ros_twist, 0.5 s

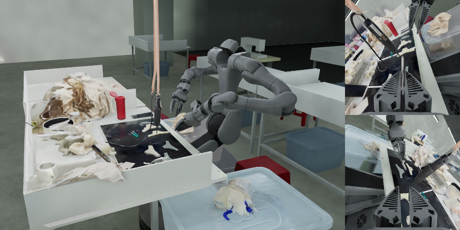R 307 -130 132, 53 61 -59, 83 -24 50, 31. L 366 84 111, 41 -64 -64, -87 -8 -48, 10. Camera 958 1626 803, -32 -88 -34, -94 34 0

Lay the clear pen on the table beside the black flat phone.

right_twist: {linear: {x: -0.013, y: 0.092, z: -0.002}, angular: {x: -0.10, y: -0.07, z: 0.27}}
right_gripper: {position: 0.030}
left_twist: {linear: {x: -0.050, y: -0.058, z: -0.009}, angular: {x: 0.02, y: -0.13, z: -0.08}}
left_gripper: {position: 0.001}
